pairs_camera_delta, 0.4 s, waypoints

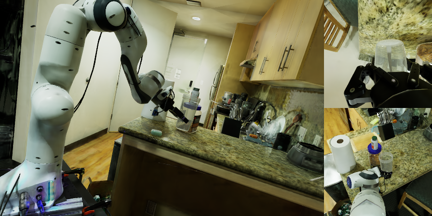R 128 74 1047, 74 67 7, -9 0 100, 82. Camera 345, 22 -96 -19

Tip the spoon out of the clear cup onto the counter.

position x=-71 y=-25 z=-24 rotation rx=-15.1 ry=-5.0 rz=+4.1 grip=-41
